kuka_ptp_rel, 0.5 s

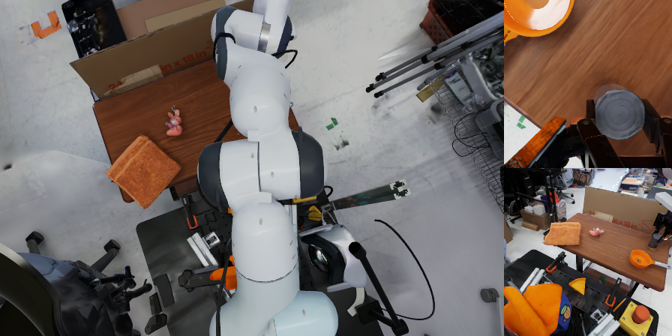R joints -10 47 -11 -83 18 119 18, 649 -186 64, -11 19 -98, 73 68 5, 43. Camera 186 -17 1154, 16 -6 -99, -33 -94 0

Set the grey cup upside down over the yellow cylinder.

PTP_REL {A1 0.04, A2 1.00, A3 0.06, A4 -0.25, A5 0.26, A6 1.25, A7 -0.29}
GRIP(3.1)
